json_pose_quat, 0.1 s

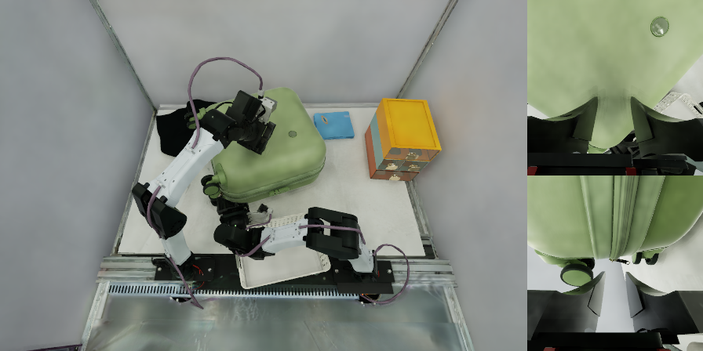R 206 172 124, 95 23 -21, -18 -14 -97, 33. L 351 52 269, 54 -33 -78, -55 -84 -3, 55. Camera -161 2 956, 49 3 -87, 1 -100 -3
{"right": {"position": [0.206, 0.172, 0.124], "rotation": [0.475, -0.631, 0.453, -0.413], "gripper": 0.033}, "left": {"position": [0.351, 0.052, 0.269], "rotation": [0.084, 0.902, -0.273, 0.324], "gripper": 0.055}}

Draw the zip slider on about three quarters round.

{"right": {"position": [0.227, 0.172, 0.123], "rotation": [0.475, -0.631, 0.453, -0.414], "gripper": 0.034}, "left": {"position": [0.343, 0.059, 0.240], "rotation": [0.068, 0.916, -0.279, 0.281], "gripper": 0.056}}
